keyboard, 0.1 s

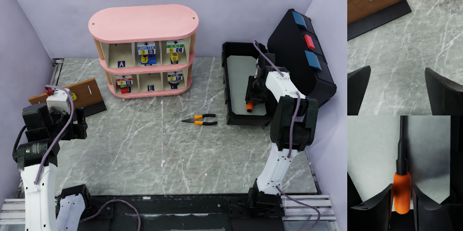R 350 885 617, 6 93 37, 97 3 -22, 24. L -319 737 412, 3 59 81, 100 0 -4, 76. Camera 961, 2 85 52, 100 -2 0

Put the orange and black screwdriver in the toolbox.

R> x24
